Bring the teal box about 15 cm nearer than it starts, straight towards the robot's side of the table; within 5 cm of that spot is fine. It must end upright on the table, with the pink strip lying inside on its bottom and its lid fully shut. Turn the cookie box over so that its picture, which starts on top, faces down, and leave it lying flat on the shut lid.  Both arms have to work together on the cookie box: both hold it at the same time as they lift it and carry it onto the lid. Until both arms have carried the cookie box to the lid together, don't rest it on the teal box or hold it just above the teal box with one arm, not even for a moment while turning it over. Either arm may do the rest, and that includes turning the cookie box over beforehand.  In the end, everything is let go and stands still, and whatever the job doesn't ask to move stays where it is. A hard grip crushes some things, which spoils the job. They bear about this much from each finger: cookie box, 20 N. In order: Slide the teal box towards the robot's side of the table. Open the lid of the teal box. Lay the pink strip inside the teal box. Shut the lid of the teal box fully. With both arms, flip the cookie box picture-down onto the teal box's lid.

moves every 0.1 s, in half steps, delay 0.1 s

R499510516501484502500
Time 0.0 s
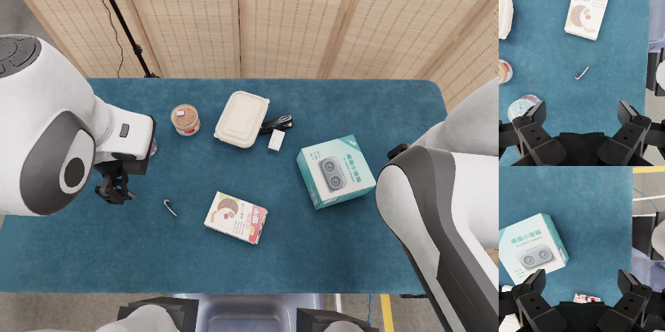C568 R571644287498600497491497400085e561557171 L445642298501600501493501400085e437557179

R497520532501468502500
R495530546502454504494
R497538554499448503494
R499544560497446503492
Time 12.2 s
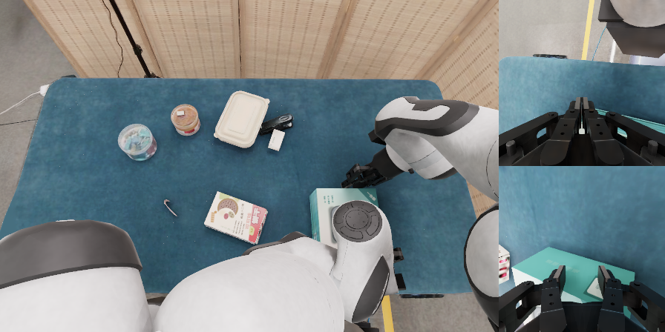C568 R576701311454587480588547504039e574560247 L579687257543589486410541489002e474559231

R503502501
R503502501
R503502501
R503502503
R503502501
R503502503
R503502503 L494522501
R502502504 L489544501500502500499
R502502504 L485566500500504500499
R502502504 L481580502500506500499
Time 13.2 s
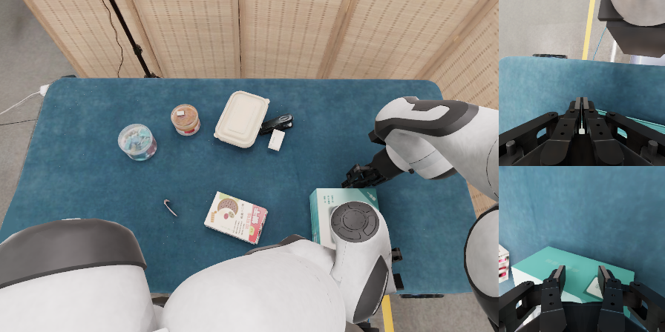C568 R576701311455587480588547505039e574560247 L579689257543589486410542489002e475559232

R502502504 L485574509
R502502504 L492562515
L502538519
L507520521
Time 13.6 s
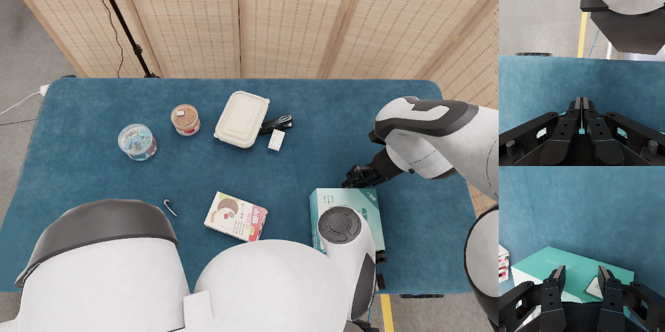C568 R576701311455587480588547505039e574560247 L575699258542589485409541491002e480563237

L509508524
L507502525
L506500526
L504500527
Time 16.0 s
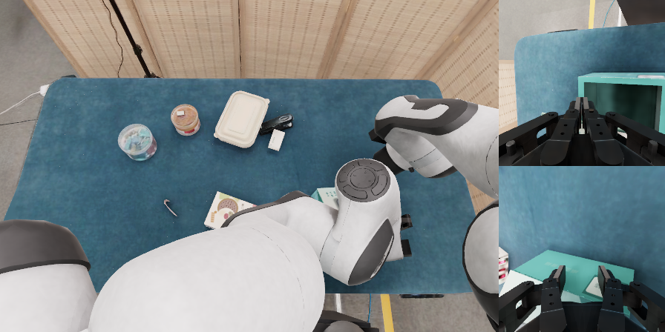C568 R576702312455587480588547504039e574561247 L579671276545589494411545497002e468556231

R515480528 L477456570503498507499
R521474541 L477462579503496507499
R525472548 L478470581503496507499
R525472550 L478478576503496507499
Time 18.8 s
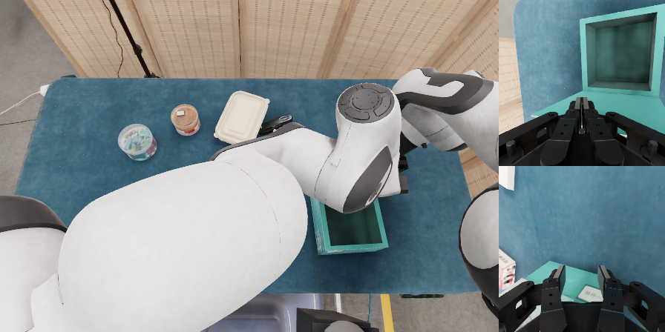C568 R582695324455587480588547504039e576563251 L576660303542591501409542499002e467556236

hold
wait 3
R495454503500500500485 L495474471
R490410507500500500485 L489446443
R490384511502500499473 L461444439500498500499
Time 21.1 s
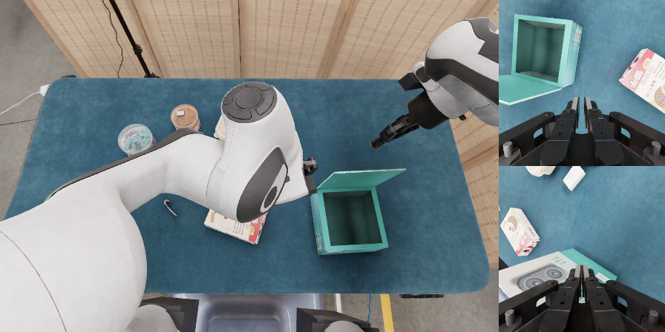C568 R580663326456588485576546546001e572554233 L526660300529596500407528476008e441549217

R494496496523482502499 L418508509498488505500
R492496497524480504499 L406512515497486508500
R492498497521486503499 L425506509498490505500
R492498497521486503499 L422506512498488505508
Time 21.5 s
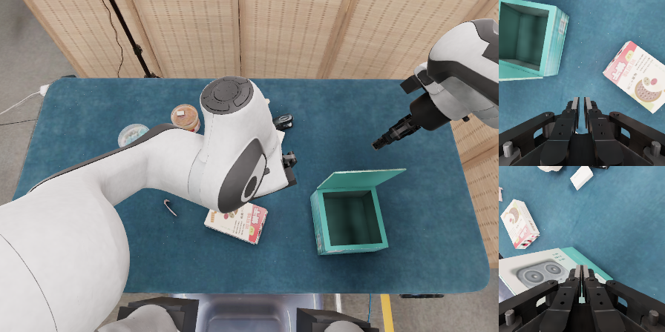C568 R581662325456589487571544555001e572553231 L515663303525597499408524470008e440549217

R491498500524486504499 L420508513498488505508
R490496498525482506499 L408512516496486506505
R491496500522488505499 L427506510498490505500
R491496500522486505499 L425508510498490505500
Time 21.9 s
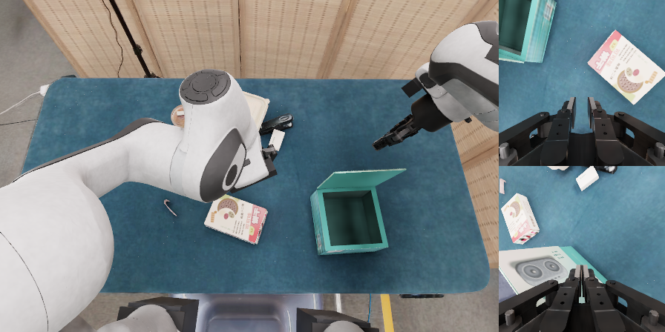C568 R581661324456589488566541563001e572553230 L505665307521598499409520464016e439549217

R491496500524486504499 L422512512496488506500
R488496499525482506499 L413516516494486507500
R488496499522488505499 L431512512496490506500
R490496498522486505499 L429516513496490506507
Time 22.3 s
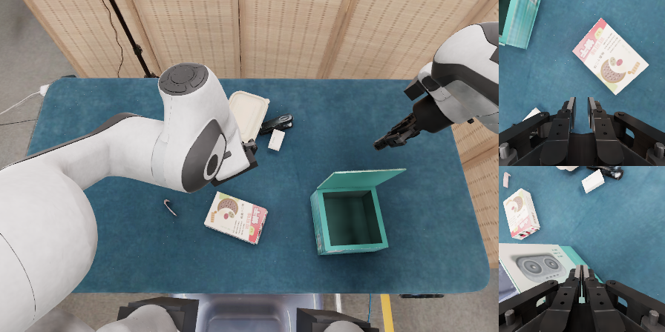C568 R581660324455589490560538571001e571552228 L494667310518598498411515458016e439549218

R491496500524484504499 L427520514496488506507
R491496500524482504499 L417524516497486508507
R491496500521488503499 L407530514495486509505
R491498500517494503499 L404534512495486509500
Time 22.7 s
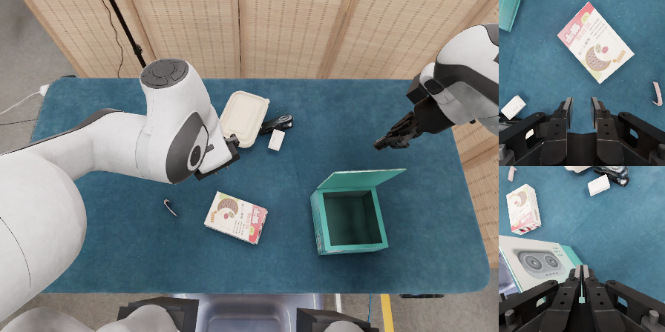C568 R581660324455589492553534578001e571552227 L483670314514599497413511452023e439549220

R492500502514498502499 L410534506494486507500
R492500502512500503499 L412540497494486507500
R492502502512500503499 L414544489494486507500
R492502502512500503499 L421542486496488506500
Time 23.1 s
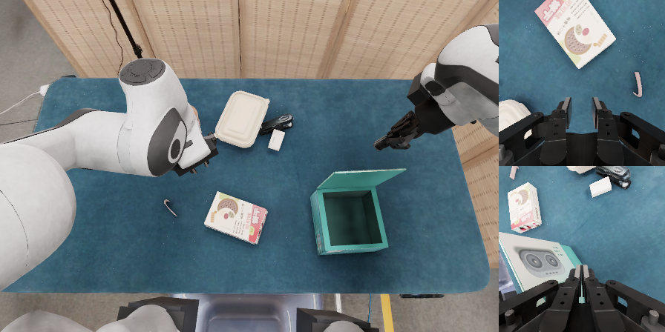C568 R580659324454589493551533580001e571552226 L470676316510599494416505445026e439549223

R493502499510500502499 L425546480499488507500
R495500498 L426550475501490506500
R496498500 L435548473503490505500
L436552466502490504500
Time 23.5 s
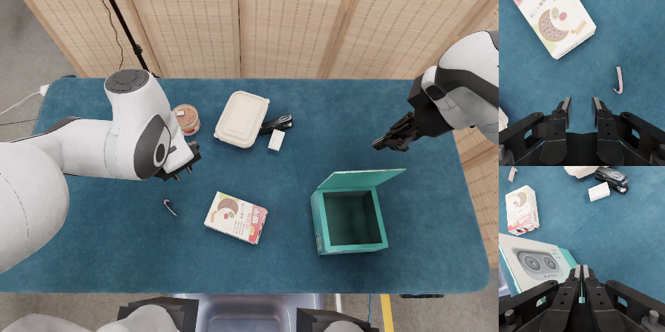C568 R580660324453588497551530581001e571551225 L458683313506599491420499440026e439550226

L437550465502490504500
L442546465502492504500
L460532475503494503500
L466528478505496502500
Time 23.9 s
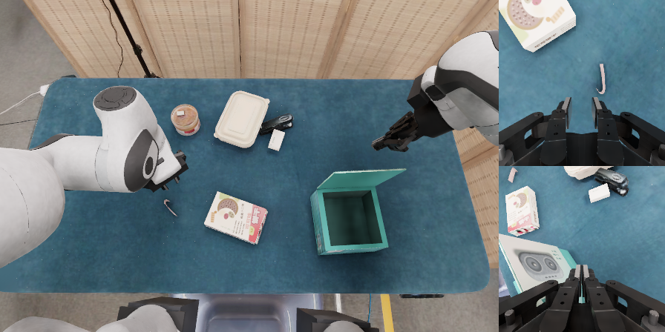C568 R579659324453588498551529581001e570551224 L449690309504599489423496437026e438550228

L472522482
L472522482504496500500
L475520483
L478516486504498500500
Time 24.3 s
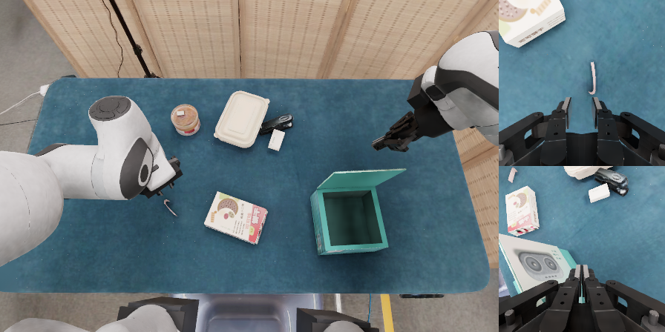C568 R579659324453588498551529581001e570551224 L445694306503599488424494435026e438550229

L479514488
L482512489504500500500
L482512489
L482512489504500500500
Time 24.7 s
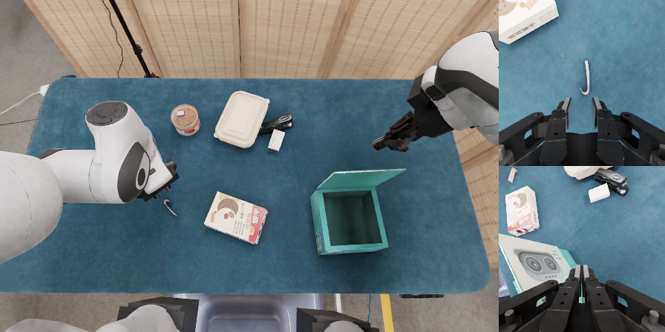C568 R579659324453588498551529581001e570551224 L443696305502599488425493434026e438550230

L484510490
L488506492
L493504494
L496502495
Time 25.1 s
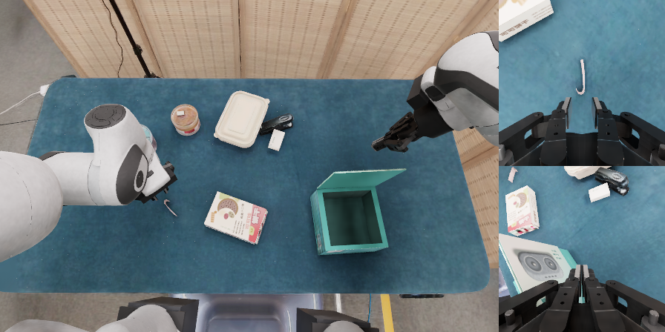C568 R579660324453588497551529581001e571551224 L441697304501599487426493434026e438550231

L496500495
L496500495
L496498495
L497496497
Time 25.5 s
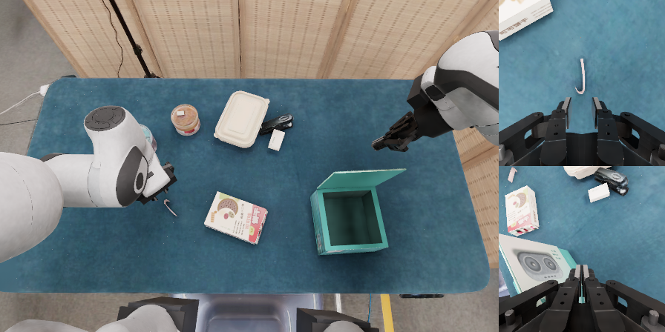C568 R579660324453588498551529581001e571551224 L441698304501599489426493433026e438550231

L499494498
L501494497
L502494499
L502494499
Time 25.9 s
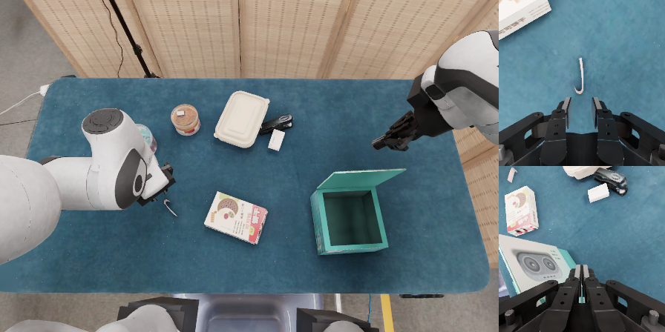C568 R580660324453588498551529581001e571551225 L440698304502599490425494434026e438550231

hold
hold
hold
hold
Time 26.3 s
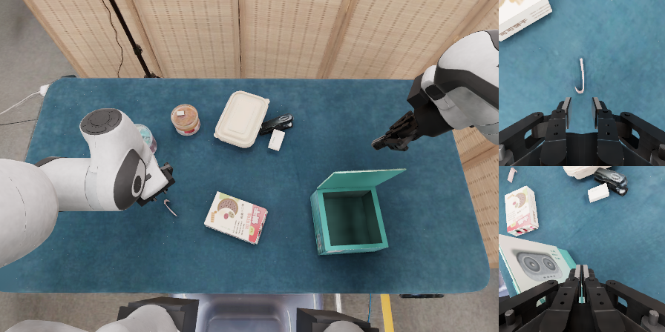C568 R580660324453588498551529581001e571551225 L440697304502600490425495434026e438550230

hold
L505516491
L511530482
L517544475
L523552474
L527556477
L527556483
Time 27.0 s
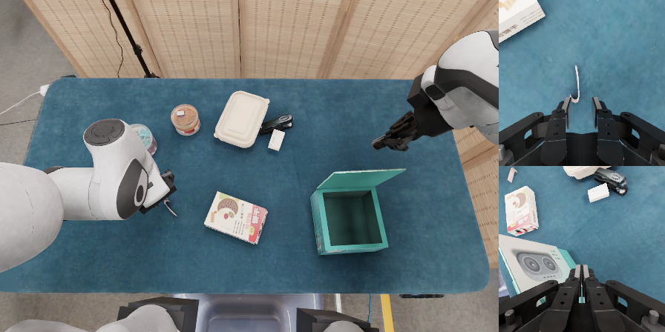C568 R580660324453588498551529581001e571551225 L441701300502600490425495434026e438550231

L522552490
L516550497
L512546501
L511546504
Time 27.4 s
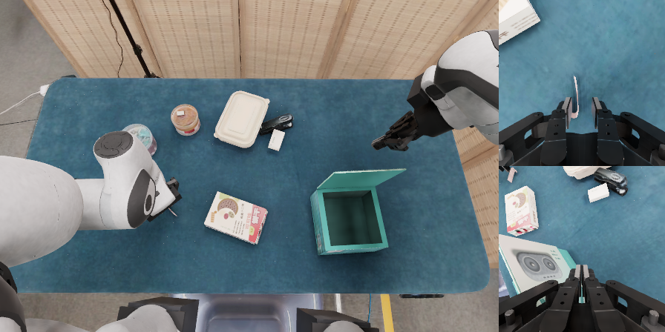C568 R580660324453588498551529581001e571551225 L443707297502599490425495434026e440552236

L511542504
L511540504
L511532506
L510524508
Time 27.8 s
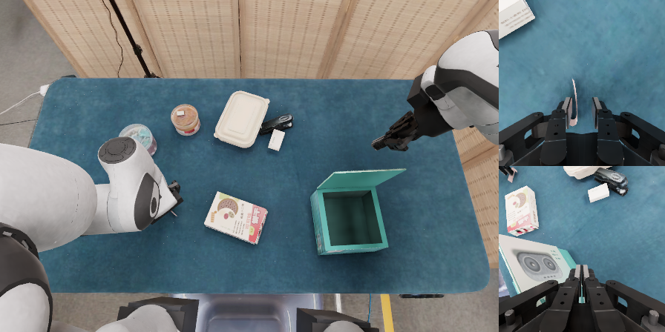C568 R580660324453588497551529581001e571551225 L443711296502599490425495434026e442553241

L509518509500498500475
L510514511500498500475
L510512511500498500478
L510510511500500500487
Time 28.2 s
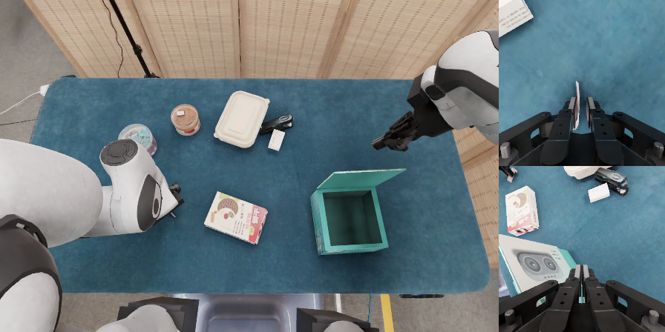C568 R579660324453588497551529581001e571551225 L443712296502600490425495434009e443554243

L506510508
L501510502
L499510498
L499510498
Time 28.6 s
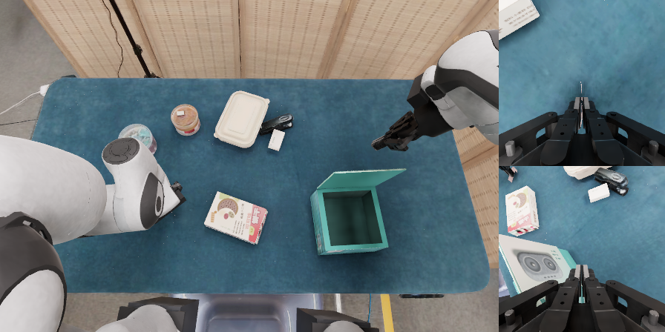C568 R579660324453588497551529581001e571551225 L444713297503600491425496434003e443554243

L499510498
L499510498
L499510498
L499510498
L499490498
L499472498
L499442498
L499414498
L498390496
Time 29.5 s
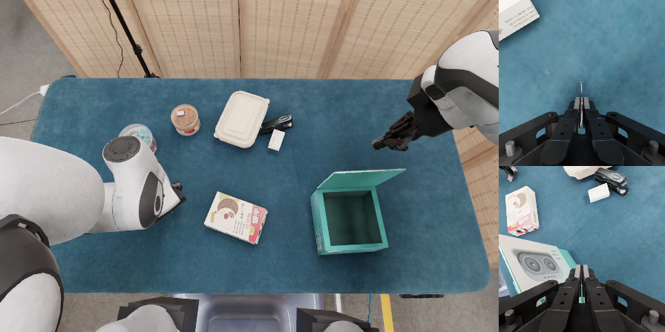C568 R579660324453588497551529581001e571551225 L444711298502600490424495435003e442553241

L499374494
L495400489
L491430486
L490462483
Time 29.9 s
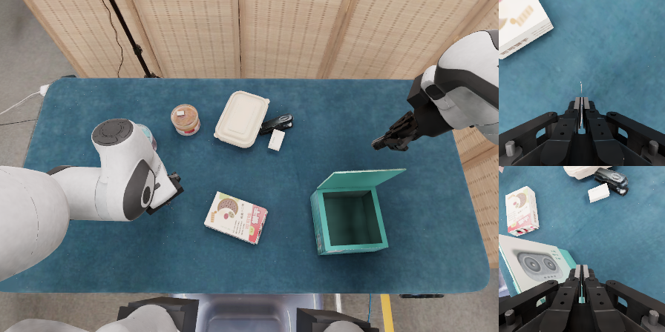C568 R579660324453588497551529581001e571551225 L446698300503600490424496435003e438550228

L487482477497496503497
L487490477497496503497
L489490481
L492490488
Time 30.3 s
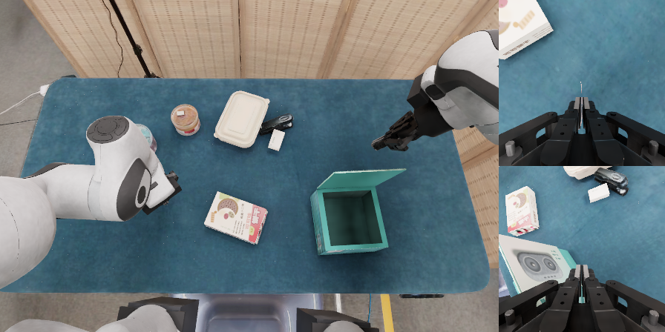C568 R579660324453588497551529581001e571551225 L445695298502599490425495435003e437549224

L497490495
L499494498
hold
hold
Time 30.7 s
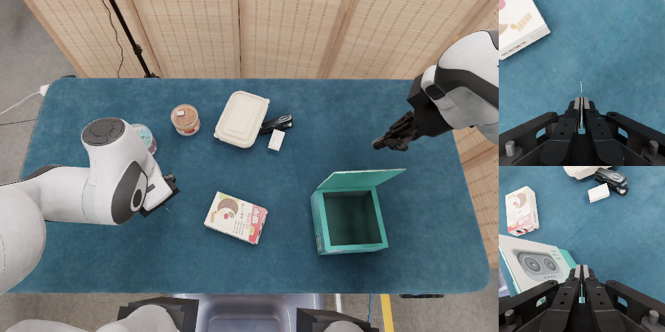C568 R579660324453588497551529581001e571551225 L444694297502599490425495434003e436549221

hold
L501504502
L501504502
L501504502
L501504502
L501504502
L501504502
L501504502
hold
L502502504
L502500504
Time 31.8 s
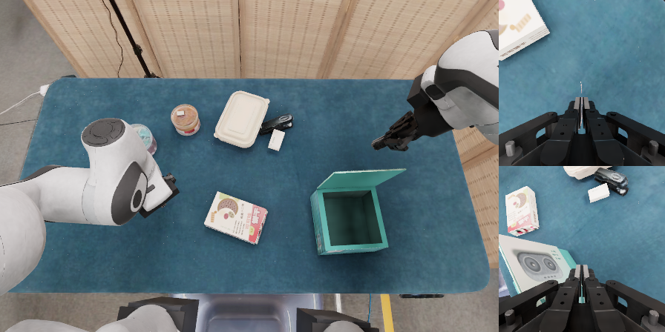C568 R579660324453588497551529581001e571551225 L444694297502599490425495434003e436549221

L501500506
L501498506
L501498506
L527486516500492500497
L555476523500484500497
L579466527500478500497
L570470518499482498497
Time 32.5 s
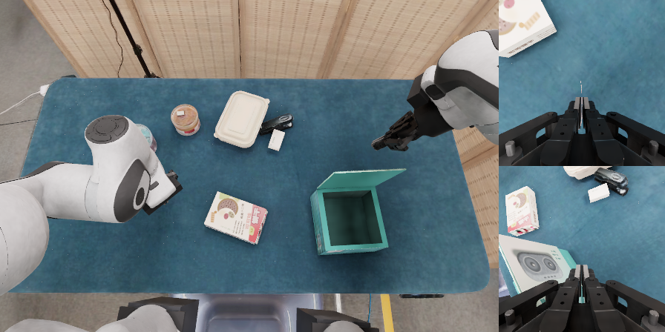C568 R579660324453588497551529581001e571551225 L447693299502600491428495431003e436549221

L574468516499480498497
L576466516498476496497
L583460517498472496497
L567468511497478497497
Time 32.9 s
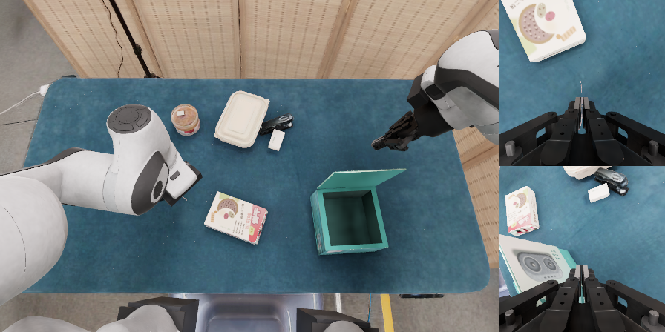C568 R579660324453588497551529581001e571551225 L458689303502600493435496424003e438549221

L573470506497478497497
L579472503497476497497
L591470502498472496497
L572476499498478496497
